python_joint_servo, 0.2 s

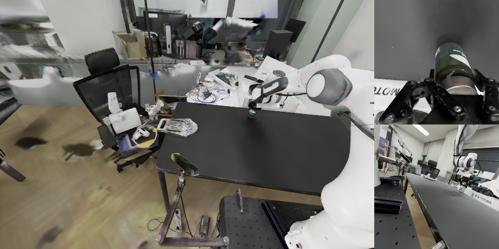R joints 1 45 3 -90 -3 156 2, 785 46 96, 34 2 -94, -6 100 0, 64. Camera -187 459 757, 74 7 -66, 10 -99 1
arm.servo_j([0.011, 0.792, 0.055, -1.567, -0.055, 2.724, 0.027])
arm.gripper.move(0.064)

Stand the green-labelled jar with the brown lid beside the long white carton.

arm.servo_j([0.011, 0.809, 0.055, -1.561, -0.056, 2.734, 0.027])
arm.gripper.move(0.025)
